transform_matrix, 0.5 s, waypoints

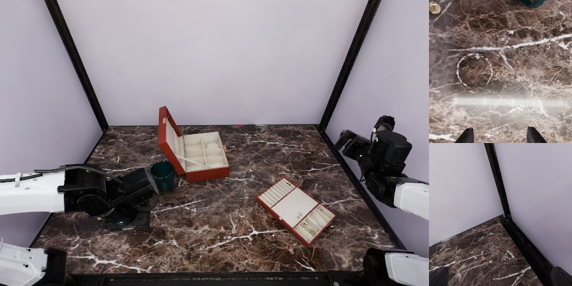R 354 -463 223, 93 -32 -18, -35 -90 -25, 96. L 145 217 106, 34 -6 -94, 8 -99 9, 49. Camera -166 5 652, 76 0 -65, -1 -100 0
right matrix: 0.079 -0.352 0.933 0.354 -0.297 -0.901 -0.315 -0.463 0.952 -0.252 -0.176 0.223; gripper: 0.096
left matrix: 0.939 0.079 0.336 0.145 0.104 -0.993 -0.057 0.217 0.329 0.088 -0.940 0.106; gripper: 0.049

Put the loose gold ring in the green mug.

left matrix: 1.000 0.001 -0.002 0.061 0.001 -1.000 -0.002 0.147 -0.002 0.002 -1.000 0.064; gripper: 0.037
